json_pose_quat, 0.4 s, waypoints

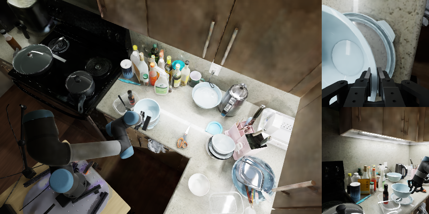R 570 -58 102, 33 11 -94, -89 -30 -35, 7. Camera 232 -497 1392, 35 29 -89, 65 -76 1
{"arm": {"position": [0.570, -0.058, 0.102], "rotation": [0.142, -0.798, 0.576, -0.103], "gripper": 0.007}}

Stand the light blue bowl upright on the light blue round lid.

{"arm": {"position": [0.568, -0.056, 0.078], "rotation": [0.135, -0.800, 0.577, -0.094], "gripper": 0.032}}
